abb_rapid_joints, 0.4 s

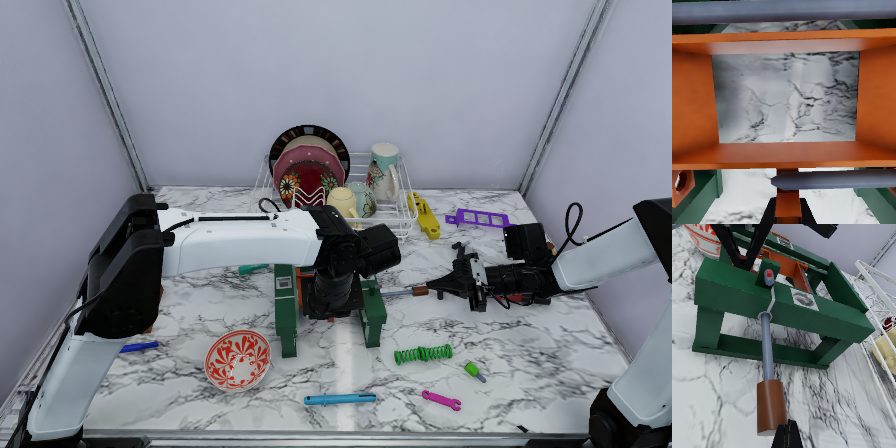R joints 10 99 35 17 -65 -69, 289 -196 92, 13 94 -31, 92 0 40, 0. L joints -65 127 108 -66 -15 -72, 234 12 84, 28 4 -96, 14 -99 0, 12. Camera -186 11 652, 77 -1 -64, 0 -100 2
T_ROB_R: MoveAbsJ [9.5,98.9,34.7,16.6,-64.7,-69.3], vmax, fine, tool0;
T_ROB_R: g_MoveTo 0.0;
T_ROB_L: MoveAbsJ [-64.7,127.2,108.5,-66.4,-14.7,-71.5], vmax, fine, tool0;
T_ROB_L: g_MoveTo 11.9;

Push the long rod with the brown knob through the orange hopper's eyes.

T_ROB_R: MoveAbsJ [10.4,98.9,34.4,18.7,-64.5,-67.2], vmax, fine, tool0;
T_ROB_L: g_MoveTo 0.0;
